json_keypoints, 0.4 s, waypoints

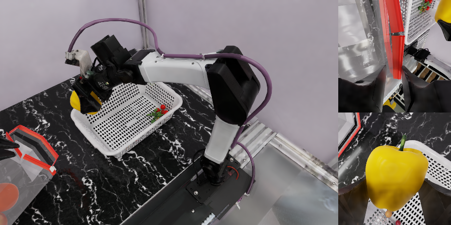R 391 -109 196, 59 62 -53, 66 -74 -14, 69. L 363 125 206, 5 -74 -67, 6 -66 74, 25. Camera -126 2 698, 48 -42 -77, -66 -75 0
{"right": {"points": [321.0, -182.6, 259.6, 362.1, -75.6, 202.6, 420.7, -141.9, 190.2]}, "left": {"points": [356.4, 213.6, 286.3, 364.2, 109.6, 222.9, 361.3, 139.4, 189.5]}}

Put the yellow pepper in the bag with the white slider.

{"right": {"points": [343.0, -151.2, 271.2, 348.6, -33.0, 229.5, 416.0, -61.2, 223.1]}, "left": {"points": [356.4, 214.5, 285.1, 363.7, 118.4, 213.0, 362.4, 131.6, 198.0]}}
